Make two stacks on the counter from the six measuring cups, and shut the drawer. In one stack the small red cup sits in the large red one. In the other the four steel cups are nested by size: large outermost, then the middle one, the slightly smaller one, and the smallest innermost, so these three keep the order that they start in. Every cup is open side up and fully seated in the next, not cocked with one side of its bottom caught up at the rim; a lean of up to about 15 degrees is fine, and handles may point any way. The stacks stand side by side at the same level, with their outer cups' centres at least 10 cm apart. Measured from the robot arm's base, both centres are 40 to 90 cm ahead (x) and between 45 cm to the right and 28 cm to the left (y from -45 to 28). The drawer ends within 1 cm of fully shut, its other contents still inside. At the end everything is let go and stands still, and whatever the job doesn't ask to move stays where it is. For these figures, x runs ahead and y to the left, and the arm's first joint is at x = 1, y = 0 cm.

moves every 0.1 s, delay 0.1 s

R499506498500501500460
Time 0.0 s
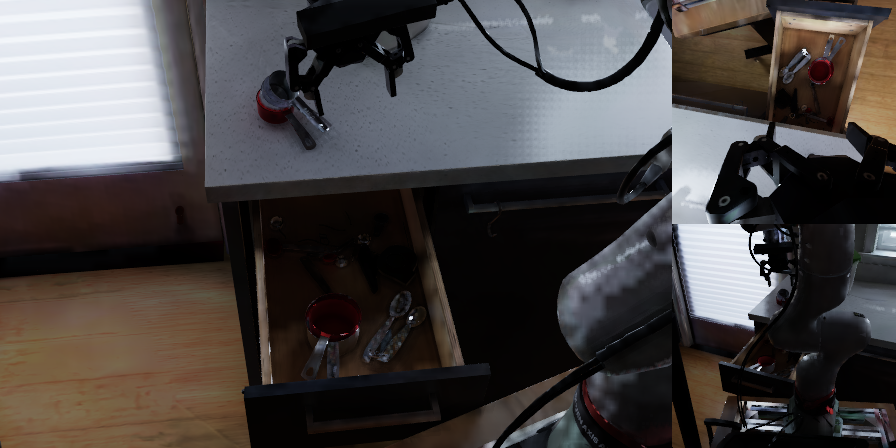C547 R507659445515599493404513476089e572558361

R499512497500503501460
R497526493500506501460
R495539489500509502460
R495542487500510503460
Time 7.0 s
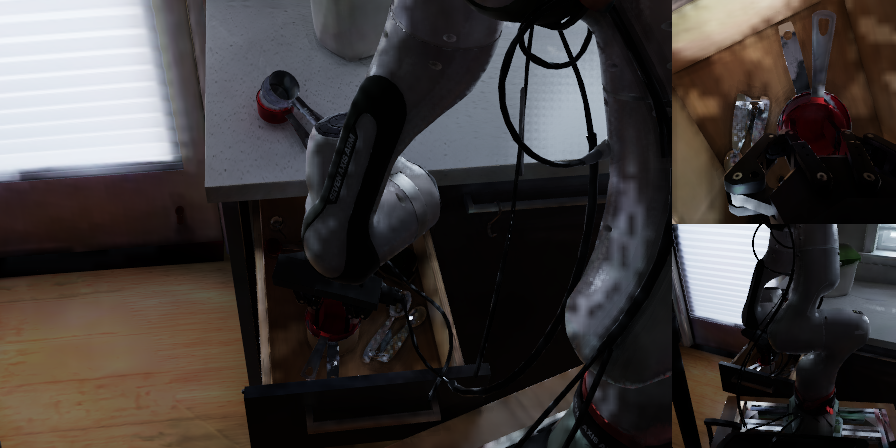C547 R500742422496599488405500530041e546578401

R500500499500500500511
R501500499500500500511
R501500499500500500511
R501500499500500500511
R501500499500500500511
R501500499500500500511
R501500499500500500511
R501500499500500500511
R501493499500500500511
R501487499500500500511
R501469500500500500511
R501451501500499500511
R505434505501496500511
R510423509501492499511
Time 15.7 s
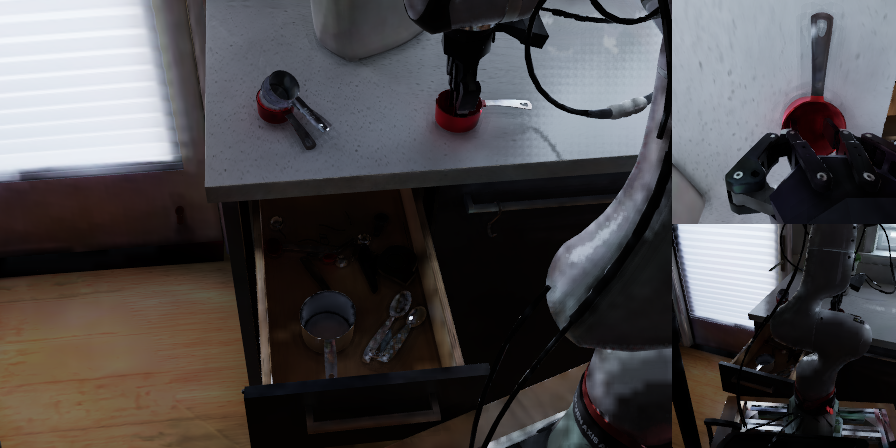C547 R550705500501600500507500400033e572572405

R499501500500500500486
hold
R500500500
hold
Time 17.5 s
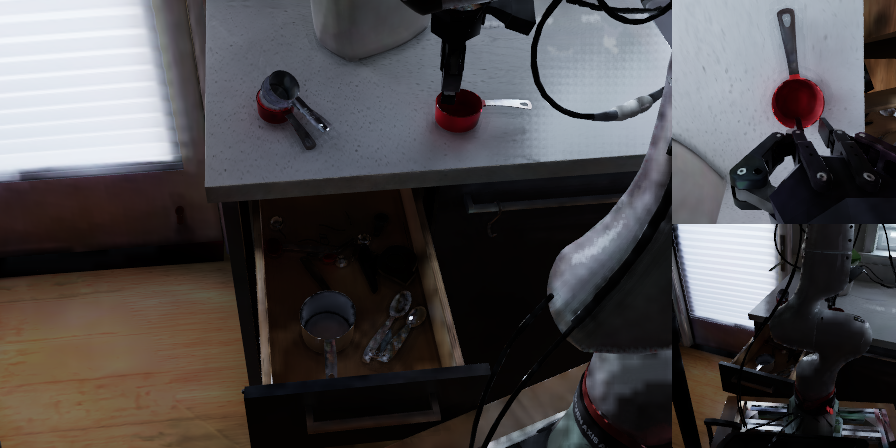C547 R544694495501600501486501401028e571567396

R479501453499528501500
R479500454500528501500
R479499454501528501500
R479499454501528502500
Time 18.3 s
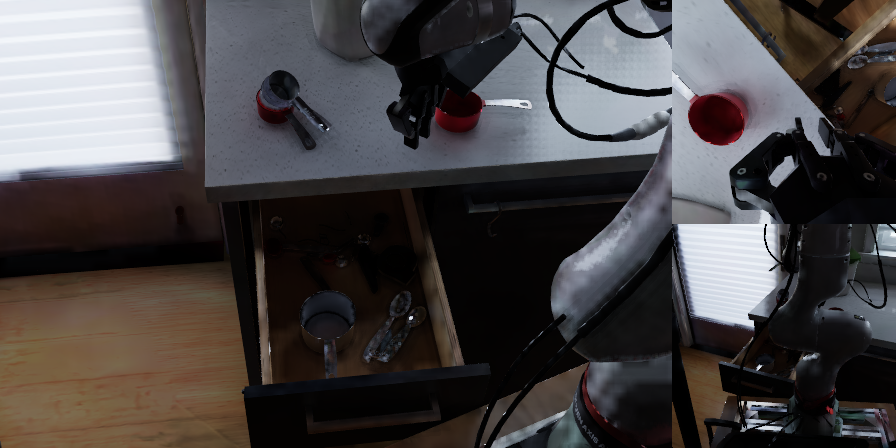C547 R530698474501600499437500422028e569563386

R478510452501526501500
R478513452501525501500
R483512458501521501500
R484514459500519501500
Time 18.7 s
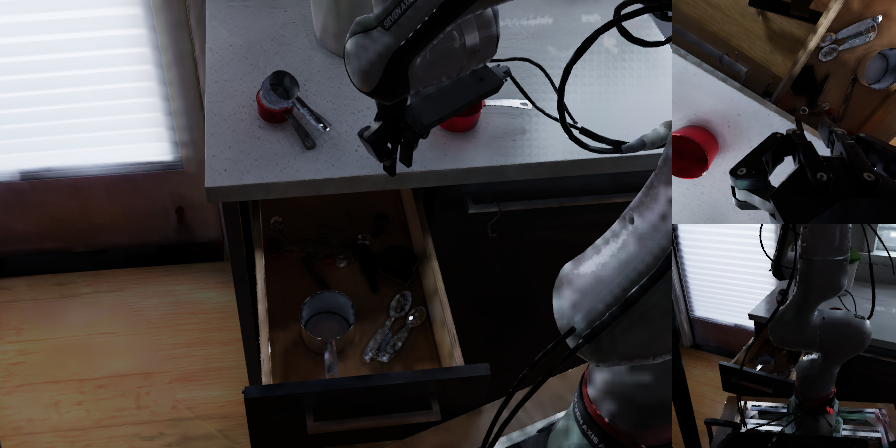C547 R522702462501600500420500440028e568562383

R484516461500518500500
R482519459500519500500
R480522458500519500500
R480525458500519500500
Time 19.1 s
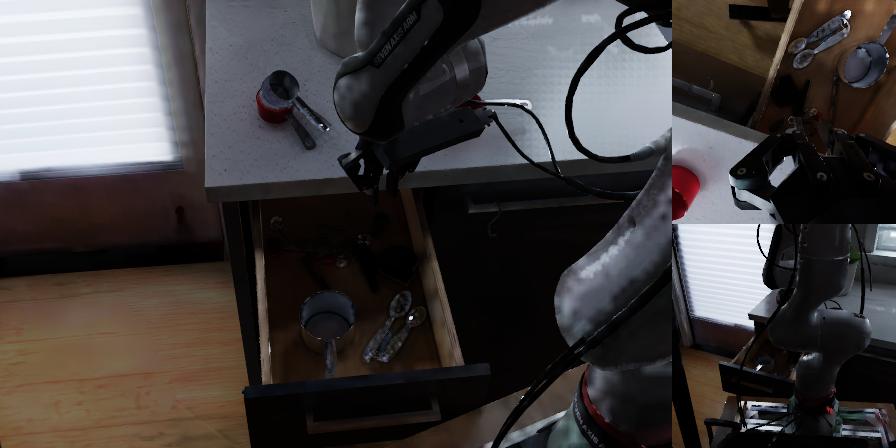C547 R516707452500600499411500455028e566562382

R481527459500518500500
R487521469500513499500
R487521470500513499500
R486521469500515499500
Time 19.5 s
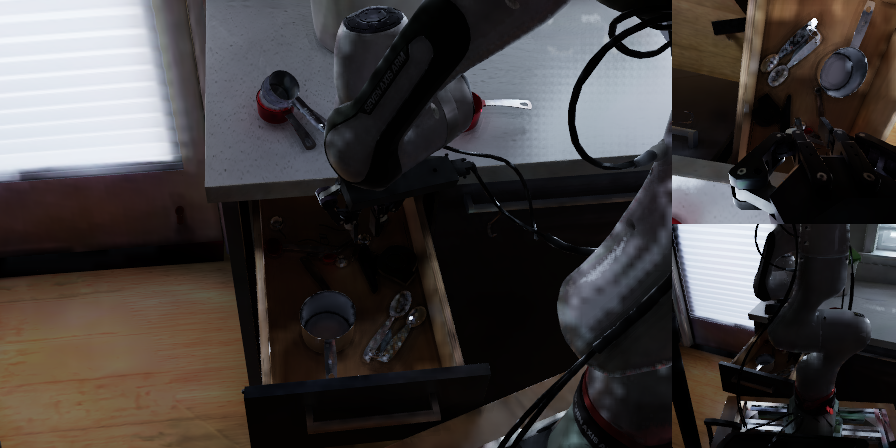C547 R510714442500600500405500470028e563563383

R483524466500516500500
R487520470500513500500
R488518472500511500500
R490516476500511499500
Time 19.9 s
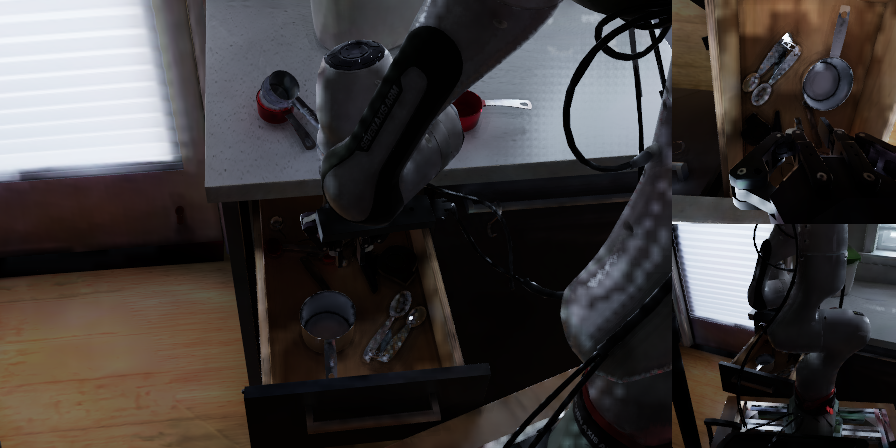C547 R505720434499600500401499483028e559565386

R492514478500510499500
R494513481500509499500
R496511484500508500500
R498509487500507500500
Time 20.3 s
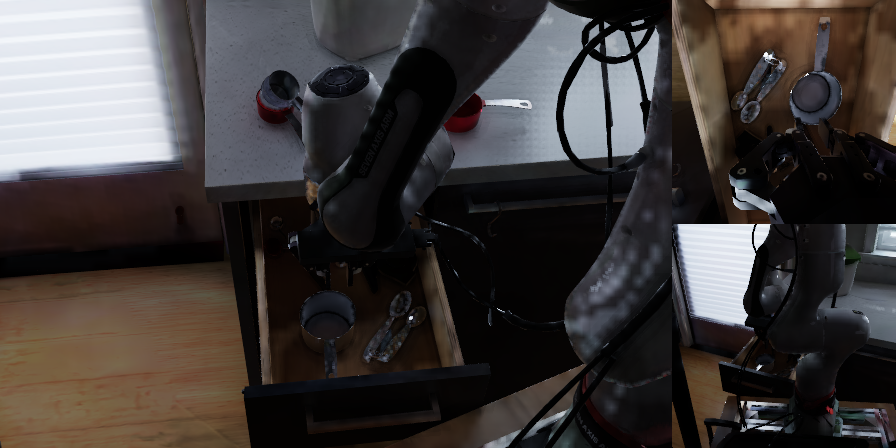C547 R501724428500600500400500491028e556567387

R501506490500505499500
R502505491500504499500
R501505491500504499500
R500505491500504499500
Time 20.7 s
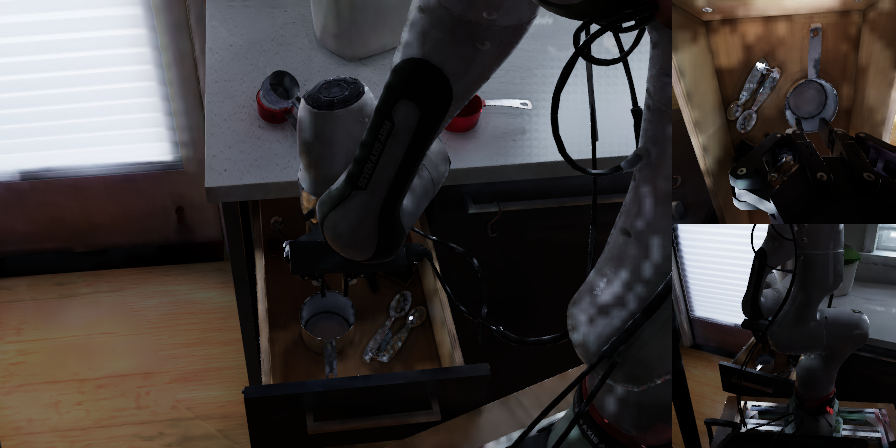C547 R500726426499600500400499496028e554568388

R500506490500504499500
R500505491500504499500
R502504494
R503502496
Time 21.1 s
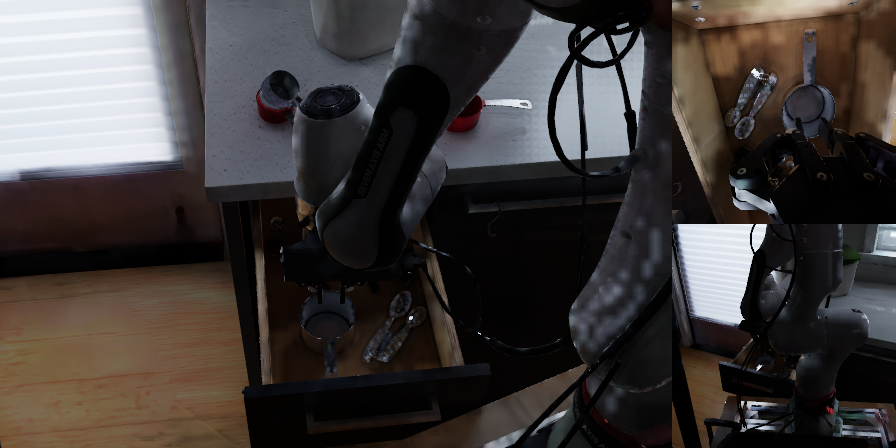C547 R499727424500600500400500499028e553568388

R504501498
R504501498
R503500498
R503500497
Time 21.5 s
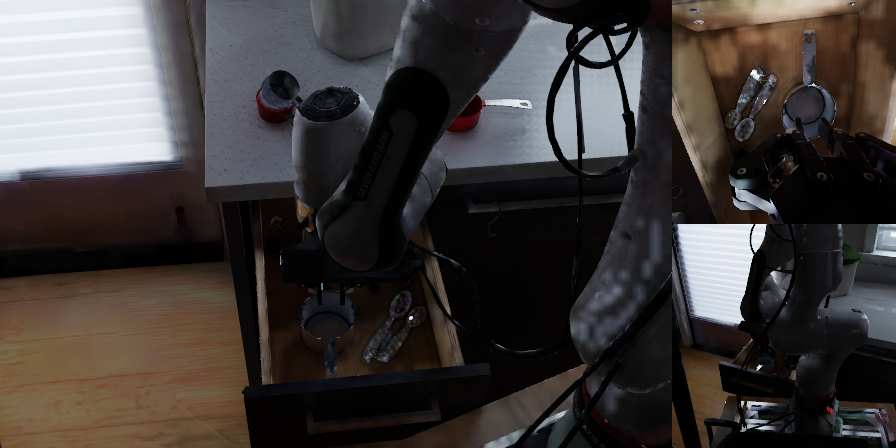C547 R499728424500600500400500500028e552568388

R503500497
R503500498
R502500499
hold
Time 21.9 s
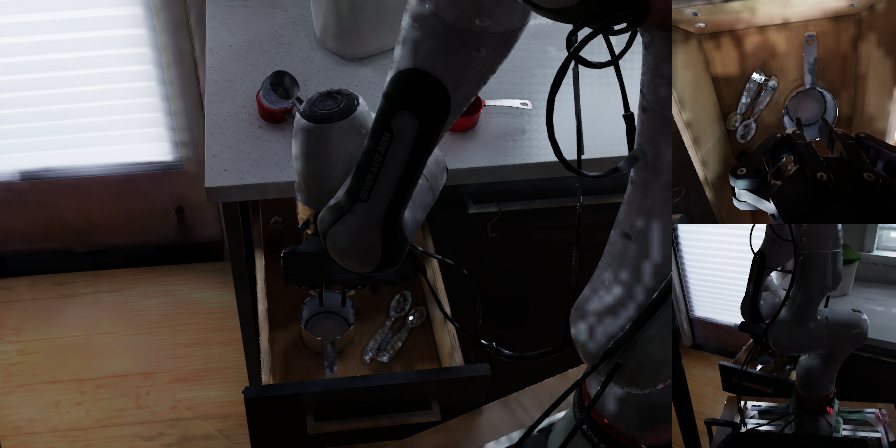C547 R499728423500600500400500501028e552568388

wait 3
R498505500500498501500
R496510501500497501500
R495520501500495500500
R494529501500495500500
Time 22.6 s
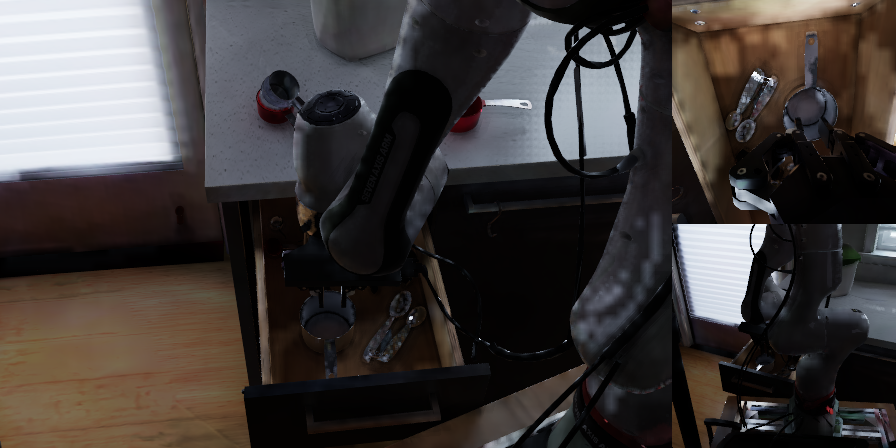C547 R499729423500600500400500499028e552569389

R493533501499496500500
R493535502
R493532504
R494528505
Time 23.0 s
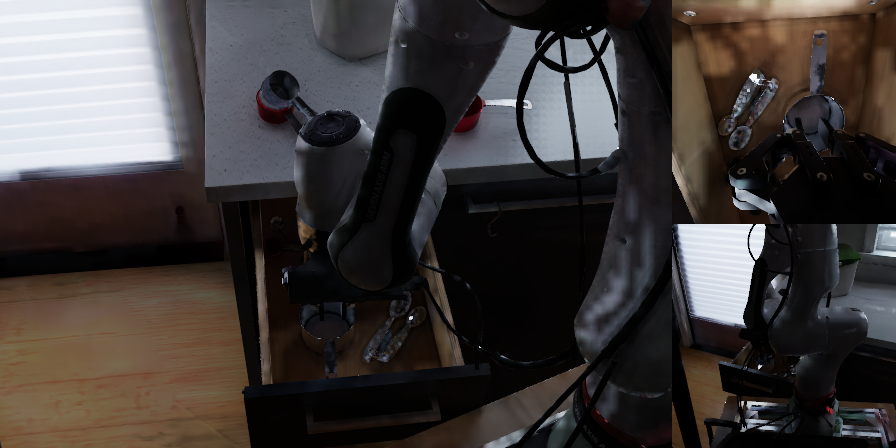C547 R499736422500600500400500495028e547573393

R494520505
R494513504
R494508504
R495505504
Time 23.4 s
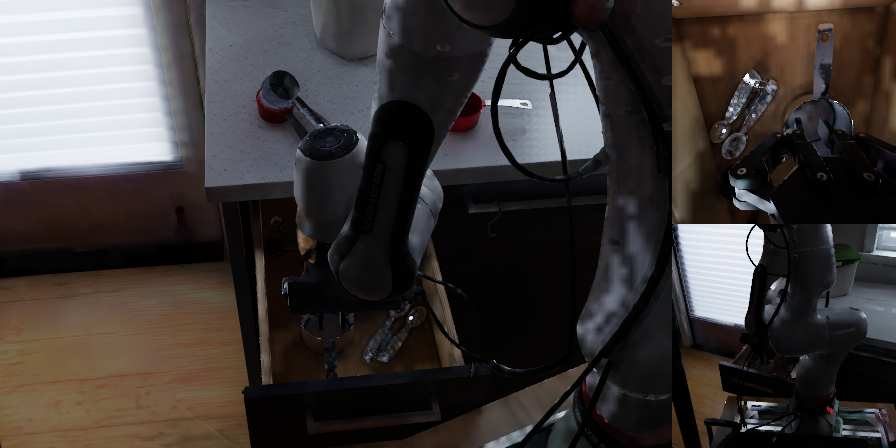C547 R499741422500600500400500495028e543577396

R496504504
R497504504
R497504503500500500535
R498503502500500500535
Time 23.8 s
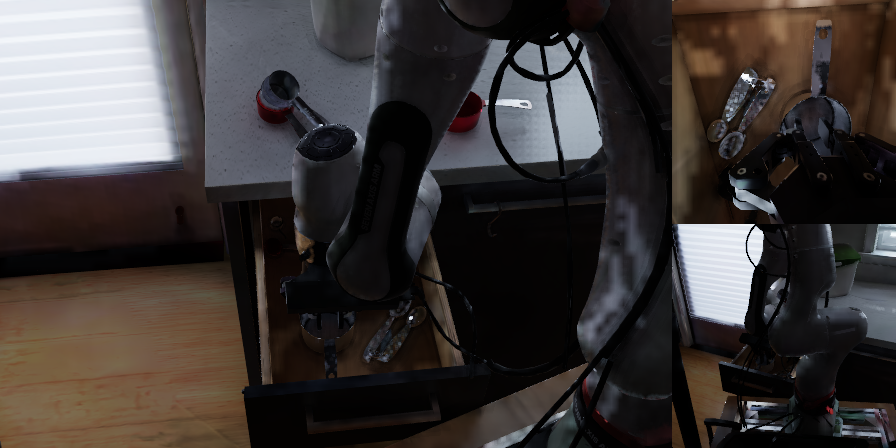C547 R498741423500600500400500495029e542577397

R499502500500500500531
R499501500500500500522
R500500499500500500513
R500500499500500500512
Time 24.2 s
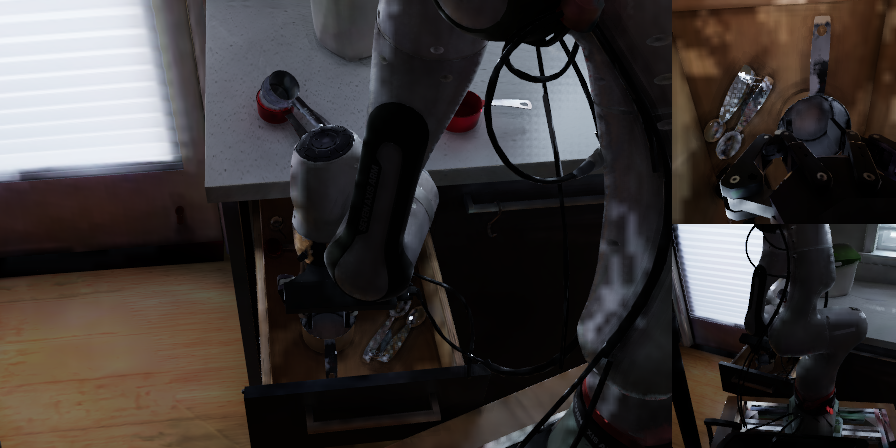C547 R498742423500600500400500495050e542577397

R500500499500500500512
R500500499500500500512
R501500500500500500512
R501500500500500500512
R501500500500500500512
R501500500500500500512
R501500500500500500512
R501494500500500500512
R501488500500500500512
R501471500500500500512
R502454501500500500512
R506438505500500500512
R512428509500500499512
R521422516500499498512
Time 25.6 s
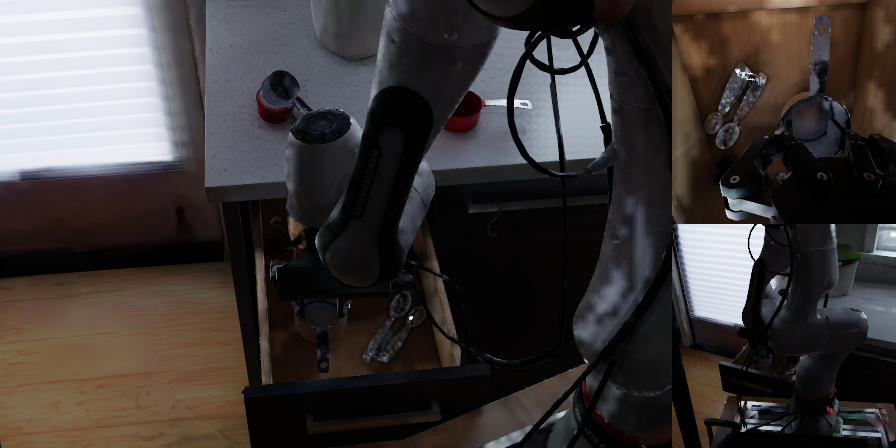C547 R495734425498600500400498496050e548573394

R526421520500498498512
R530422524500498498512
R530424526500497498512
R529430524499497498512
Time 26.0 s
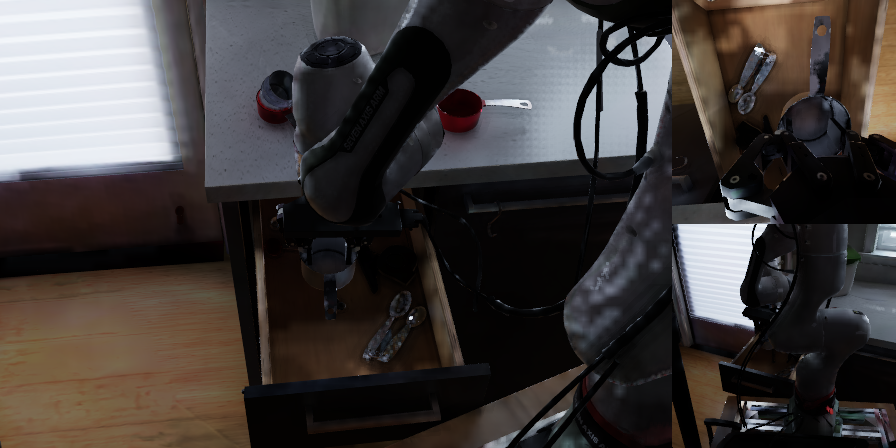C547 R499714433498600501400498497050e560564382

R525435522499497499512
R519448516498498499512
R514461510498498500512
R509475503498498500512
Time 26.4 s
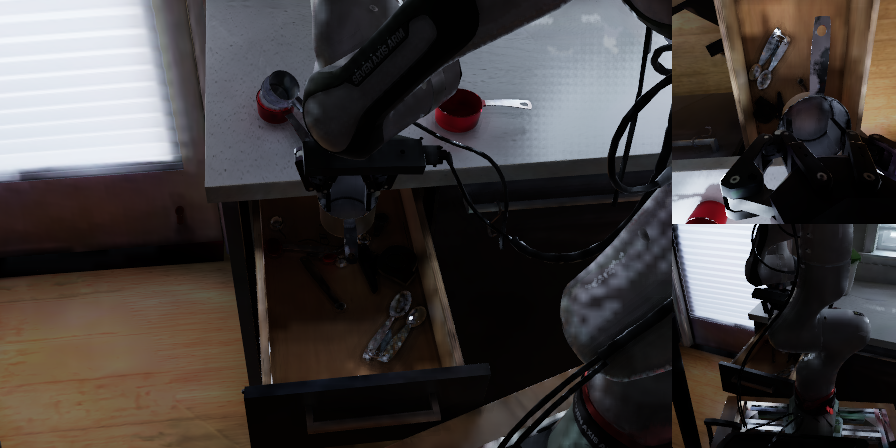C547 R505697442499600502400500497050e568560371

R506486498497498500512
R504491495497498499512
R503493495497498499512
R503493495497498500512
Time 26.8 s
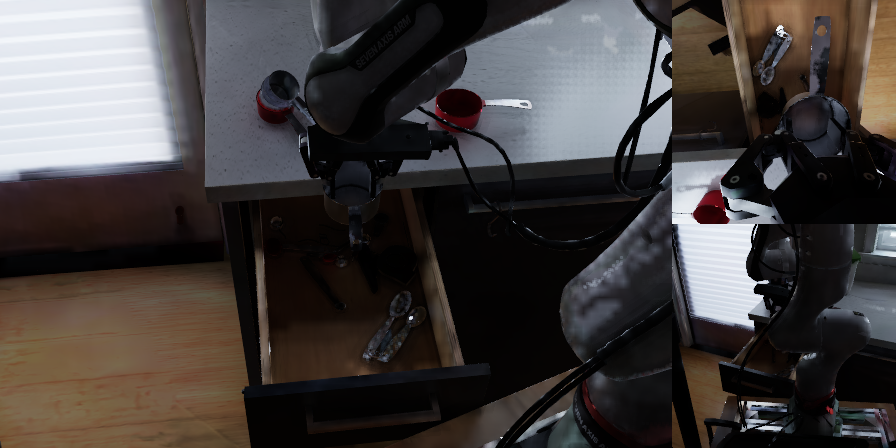C547 R506694443500600502400500497050e569559368

R502493496497498500512
R502493497498498500512
R501494498499498500512
R500496498500499500512
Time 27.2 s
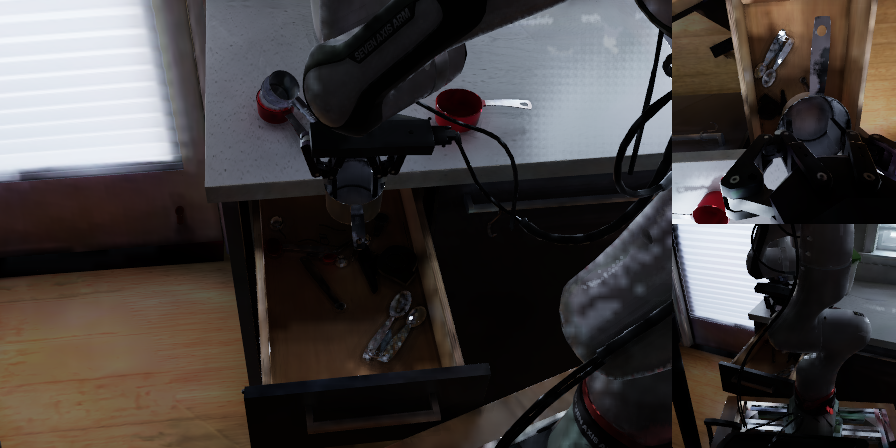C547 R507693442500600500400500496050e569559368

R500498498500499500512
R500500498500500500512
R501501499500500500512
R501502499500500500512
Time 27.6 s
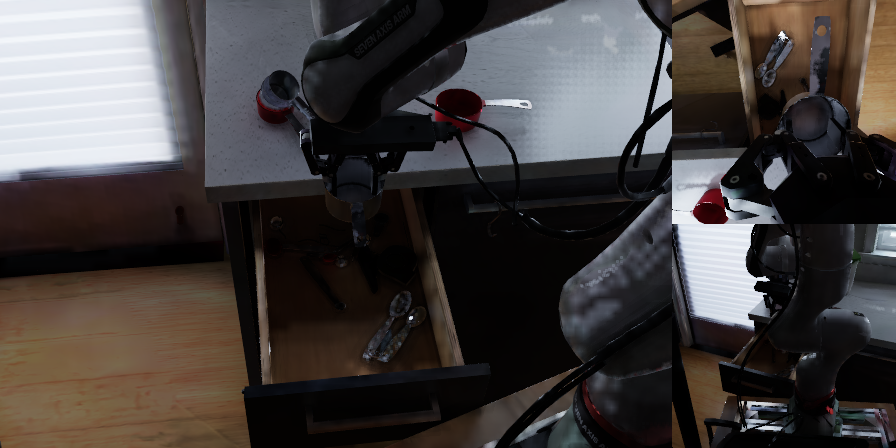C547 R507692442500600500400500495050e570559367

R501502500500500500512
R501502499500500500512
R501502499500500500512
R500502499500500500512
R500501500500500500512
R499501500500500500512
R499500501500500500512
R500500506500500500512
R502500512500500500512
R504500526500500500512
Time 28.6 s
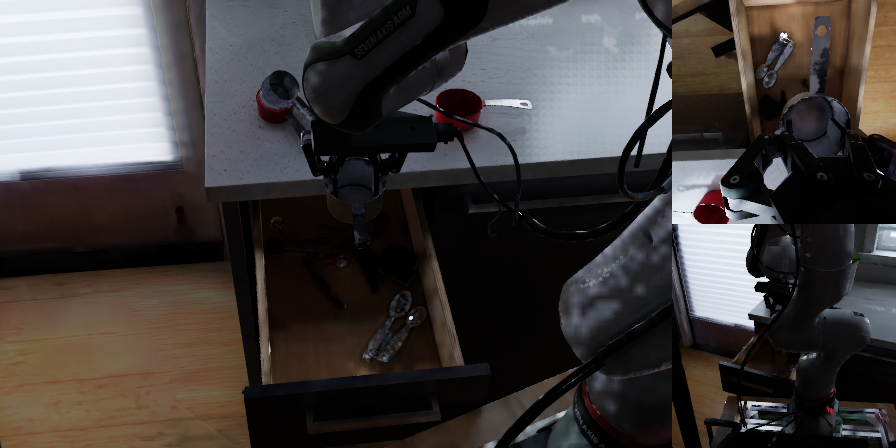C547 R507692442500600500400500495050e570559367

R506500540500500500512
R505500540500500500512
R506502546500500499512
R507503549500500499512
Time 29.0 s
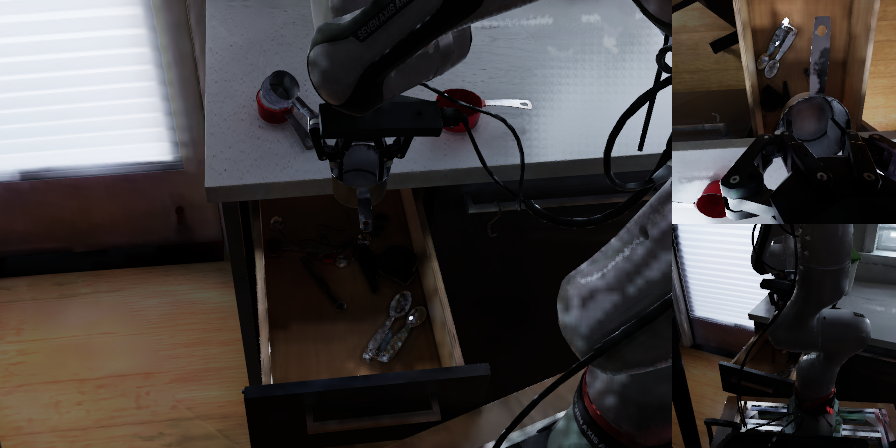C547 R509691449499600500400499495050e569559370

R507503551499499498512
R509503554499499498512
R509503556499499498512
R509504555499499498512
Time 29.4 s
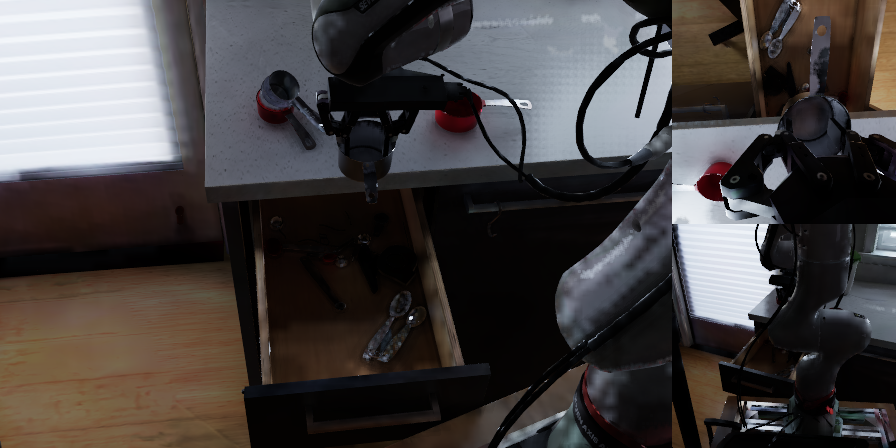C547 R512691462498600501400498496050e568561377

R509504556499499498512
R509504556499499498512
R510504555499499497512
R510506556499499497512
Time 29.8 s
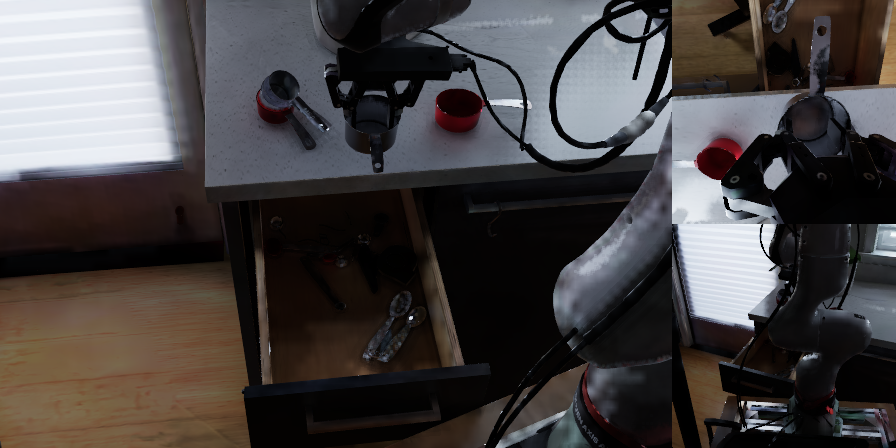C547 R514690476497600501400497495050e566564386

R510507556499499497512
R509508550499499497512
R508516541499500497512
R506521532499500497512
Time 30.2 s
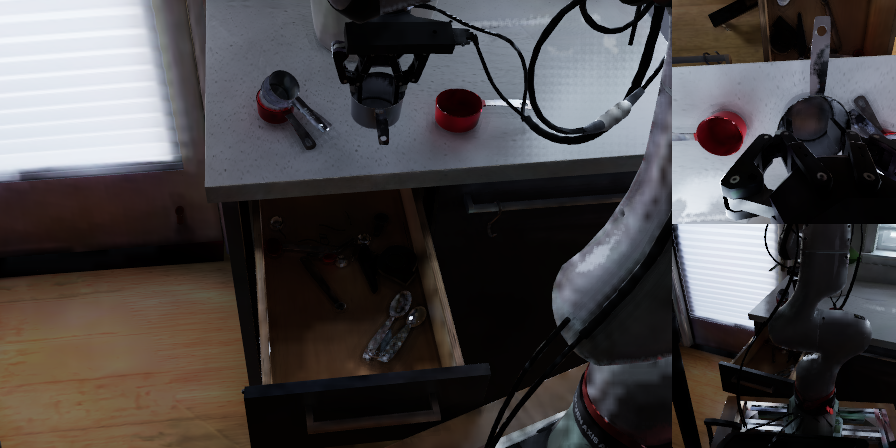C547 R516690489497600501400498495050e565568395

R505524525499499497512
R505520519500499497512
R504519515500499498512
R504517512501499498512
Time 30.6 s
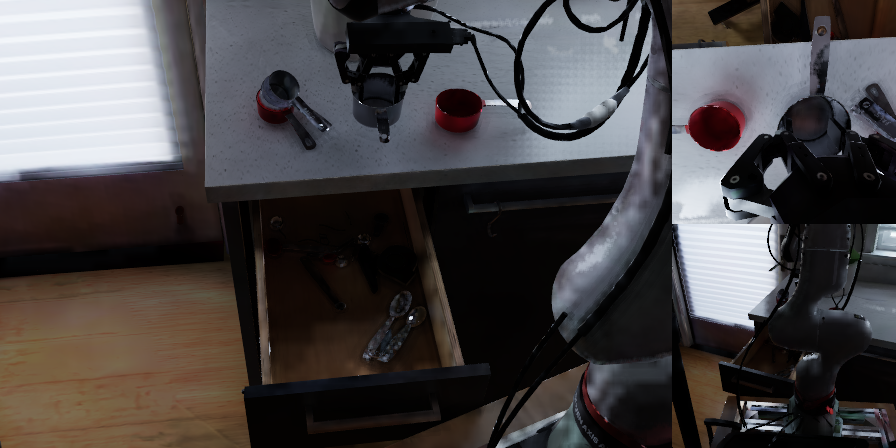C547 R517695494498600499400498496050e564571401

R504516510501499498512
R503516510502499498512
R503515511502499498512
R503515511503500498512
